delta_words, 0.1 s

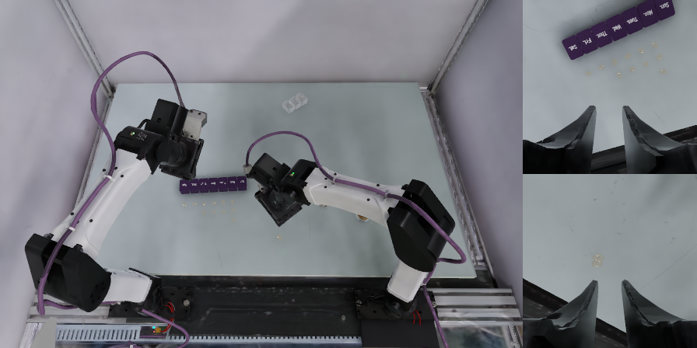R 40 881 384, -20 96 22, 77 1 64, 23. L -191 766 459, 16 87 46, 94 0 -34, 24. Camera 963, -1 86 51, 100 1 0

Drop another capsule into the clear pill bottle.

R left 15 down 36 near 11 cw 3 close 1 L right 0 open 1
